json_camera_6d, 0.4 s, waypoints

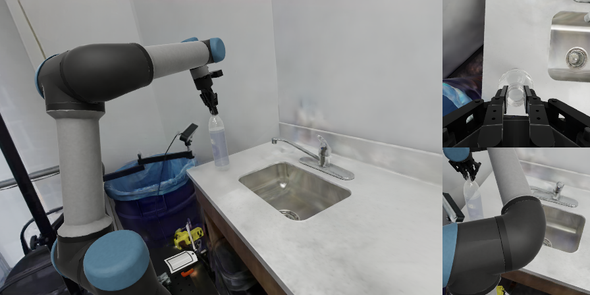R -35 -167 974, 31 86 40, 48 22 -85, 21. Camera 452, -16 -93 -33
{"arm": {"position": [-0.035, -0.167, 0.974], "rotation": [0.819, -0.457, 0.347, 0.481, 0.217, -0.850], "gripper": 0.021}}

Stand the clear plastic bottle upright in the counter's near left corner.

{"arm": {"position": [-0.035, -0.163, 0.976], "rotation": [0.819, -0.457, 0.347, 0.481, 0.216, -0.850], "gripper": 0.060}}
